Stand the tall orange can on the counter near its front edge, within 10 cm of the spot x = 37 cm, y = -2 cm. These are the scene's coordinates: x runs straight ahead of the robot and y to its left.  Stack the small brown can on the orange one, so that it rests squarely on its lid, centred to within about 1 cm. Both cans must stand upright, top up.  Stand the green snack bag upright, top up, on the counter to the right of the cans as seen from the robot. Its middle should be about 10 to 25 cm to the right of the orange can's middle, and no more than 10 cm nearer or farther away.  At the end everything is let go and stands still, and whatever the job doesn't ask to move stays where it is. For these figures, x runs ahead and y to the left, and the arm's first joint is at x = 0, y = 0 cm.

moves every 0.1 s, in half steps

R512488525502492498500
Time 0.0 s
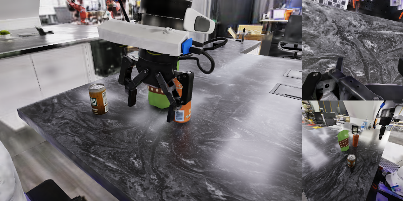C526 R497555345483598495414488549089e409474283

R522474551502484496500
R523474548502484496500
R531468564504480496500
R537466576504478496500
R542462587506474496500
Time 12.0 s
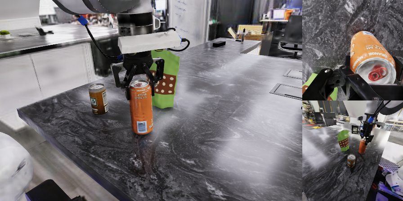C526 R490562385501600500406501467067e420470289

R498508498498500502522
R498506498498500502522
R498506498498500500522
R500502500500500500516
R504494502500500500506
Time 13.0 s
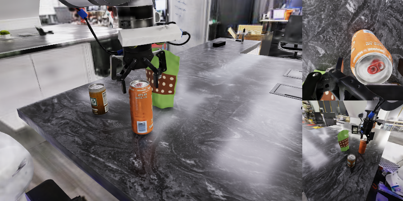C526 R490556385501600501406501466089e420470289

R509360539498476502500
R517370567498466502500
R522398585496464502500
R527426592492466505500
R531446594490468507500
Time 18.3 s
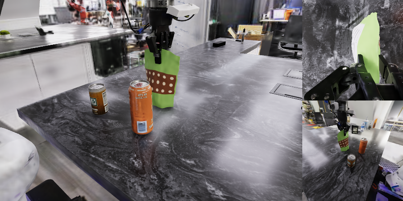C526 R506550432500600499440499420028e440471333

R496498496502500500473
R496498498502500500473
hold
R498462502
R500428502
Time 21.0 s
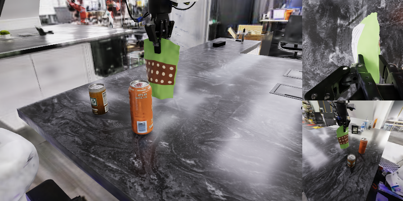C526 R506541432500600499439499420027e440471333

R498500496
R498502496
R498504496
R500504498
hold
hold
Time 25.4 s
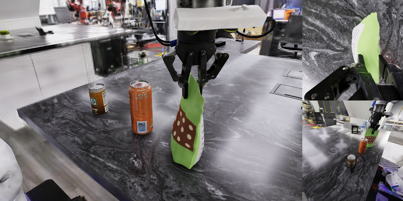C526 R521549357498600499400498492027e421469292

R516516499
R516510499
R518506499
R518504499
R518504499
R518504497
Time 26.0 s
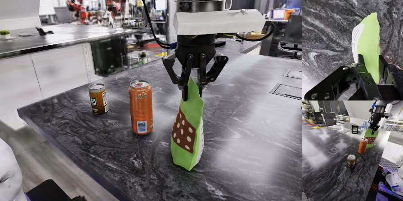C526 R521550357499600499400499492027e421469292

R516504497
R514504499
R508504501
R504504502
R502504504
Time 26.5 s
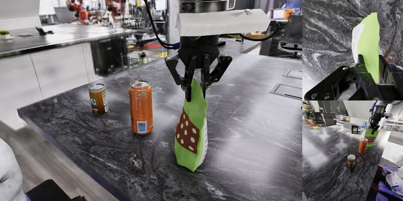C526 R523550356500600500400500493027e422469292

R502504504
R502504504
R502504504
R502504502
R502504502
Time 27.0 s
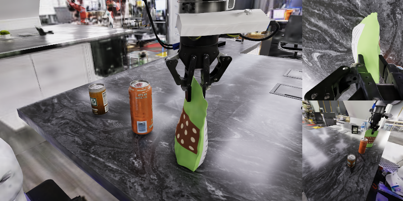C526 R523550356500600500400500492027e422469292

R502502502500502500531
R502500502500502500531
R502500502500502500531
R500498500498500500523
R498494500498500500513
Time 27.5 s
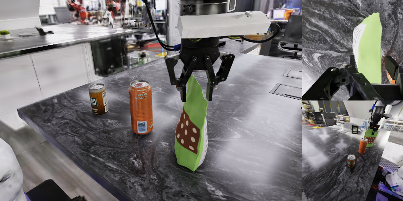C526 R524551356500600500400500492054e422469292

R496490500
R496460500
R496432500
R488392505500502500510
R477364510500504502510
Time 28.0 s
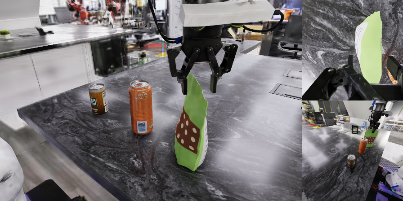C526 R525545357502600500400502493064e422469292

R450384528500506504514
R427416543500506504506
R410452554500506506505
R402474559500506506506
R400486559500508506506
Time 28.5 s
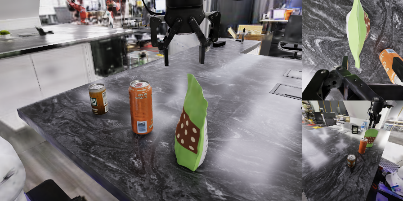C526 R516534366503600499400502496077e420469291

R396492555500508506505
R393496554500508506506
R393500552500508506506
R395500549502508506505
R397506549502508504500
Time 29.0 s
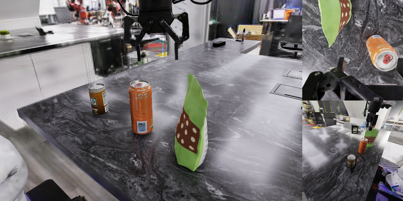C526 R501535378502600499400502501086e418470291

R399508549502510504500
R401512551502510504500
R405516553502508502500
R408520555504508502500
R410522554504508502500
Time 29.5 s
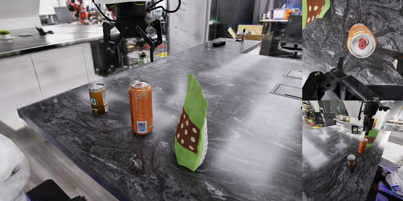C526 R486540389501600498400501506086e417470291

R409524552504510502500
R411526552502510502500
R413528552502510502500
R416532554502508504500
R418536556502508504500
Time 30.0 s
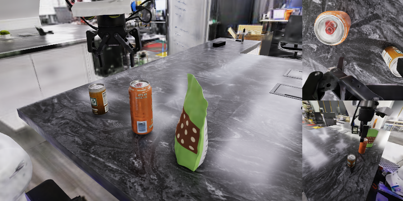C526 R472546399502600500401502511086e416470292

R420538556500508504500
R420538556500510504500
R425536551500510504500
R433532545500508504500
R442526536500506504500
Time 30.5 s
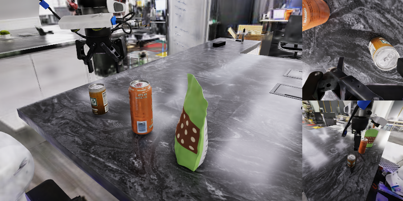C526 R460553409502600500401502515086e417469297

R458516525500504504500
R463510521500504504500
R467508516500504504500
R467506516500504504500
R467506514
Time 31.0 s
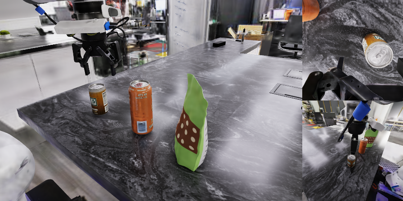C526 R456556413502600500401502516086e417468299

R469506514
R471506512498504504500
R471506512
R471504512
R475500510
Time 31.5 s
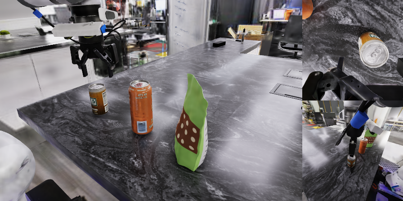C526 R453558415502600500402502518086e418468301

R480496507
R482494505
R484494505
R484492505
R484492505
R488492503
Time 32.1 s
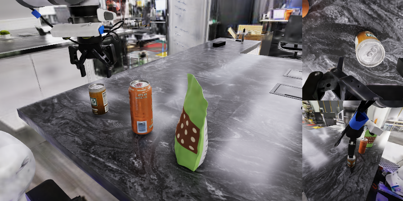C526 R451558416501600500402501518086e418468301

R494494500
R500496498
R504498496
R504498494
R502500494
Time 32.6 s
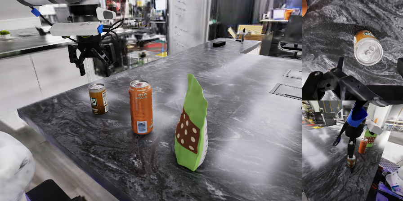C526 R451558416500600500402500519086e417468302

hold
hold
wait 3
R498530500
R498560500
R498564500
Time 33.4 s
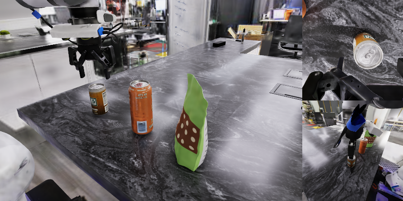C526 R450561415499600498402500518086e418468303

R498582502
R498584502
R498580502506500498500
R500558500506500498500
R500534500506502498500
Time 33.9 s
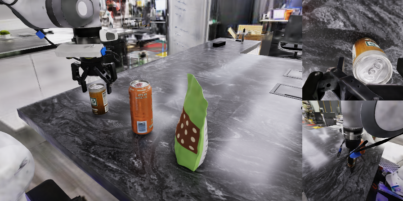C526 R450573415499600497402499518086e419467307

R500516502506502498493
R500506502506502498493
R500506502506502498489
R500506502506502498494
R500506500506502498460
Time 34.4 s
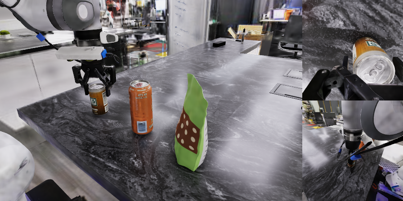C526 R450575416499600498402499518072e420467307

R500502498504502498460
R498500496502500498460
R498496496502500498460
R498496496502500498460
R500496498500500500460
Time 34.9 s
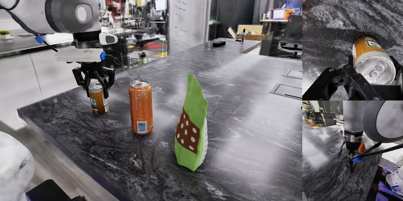C526 R450575415500600500402500519058e419467307

R500460498500500500460
R500426500
R500428500
R500440500
R502464498
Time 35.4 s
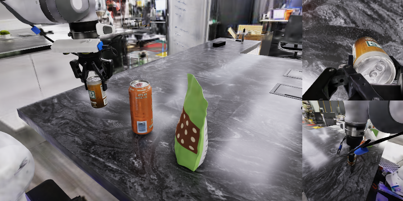C526 R450568415501600502402501519058e417468303

R502482498
R502490500
R502490500
R502490504
R502492506
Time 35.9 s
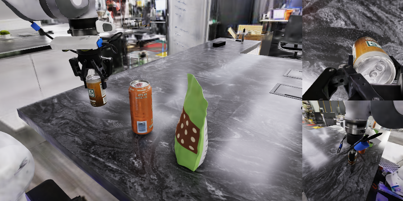C526 R450566414501600500402501519058e417468302

R500498506
R500502506
R498506504
R498504502
hold
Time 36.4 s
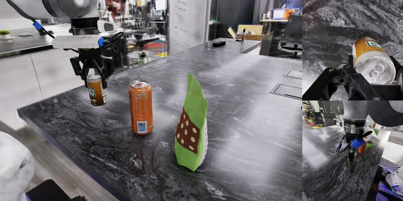C526 R450566415500600499402500519058e418468303

hold
hold
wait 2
R502468498
R504438496
R515396487
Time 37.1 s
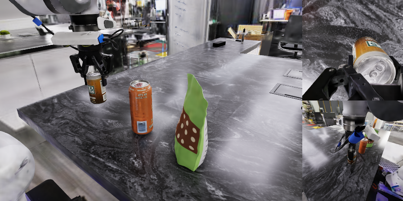C526 R450562416499600499402499519058e418468303

R525366478
R545358461
R563360449
R574392441
R580420438
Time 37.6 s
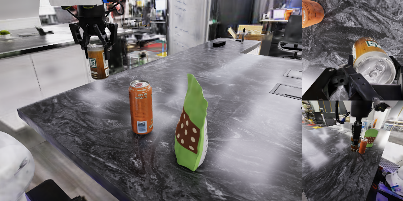C526 R458538409498600501402498519058e417469296

R580442440
R561466456
R561476456
R567480451498498494490
R578478442498498494490
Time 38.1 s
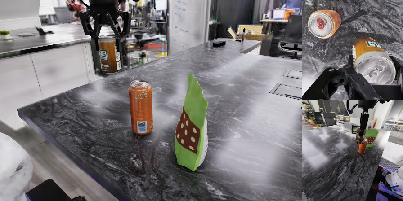C526 R469532401498600500402498519058e416469293

R565482451
R565484449
R561490452
R561492452
R557494456
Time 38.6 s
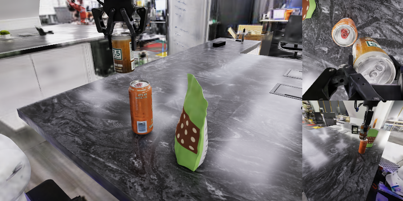C526 R480529392498600500402498519058e416470292

R546496465
R538496471
R532496474
R528498476
R527498478
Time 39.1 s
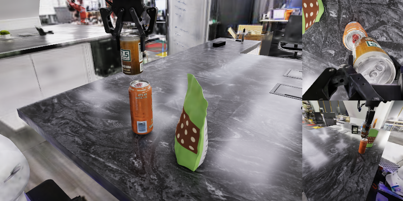C526 R486529388498600501402498519058e416470291

R527498478
R525498478
R525498478
R523498480
R519498485
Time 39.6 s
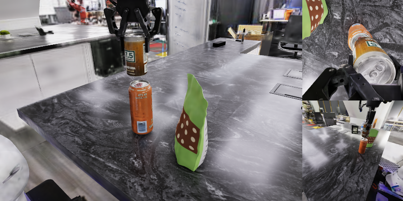C526 R489529386498600500402498519058e417470291

R515498487
R511496489
R509496491
R509496491
R508498493
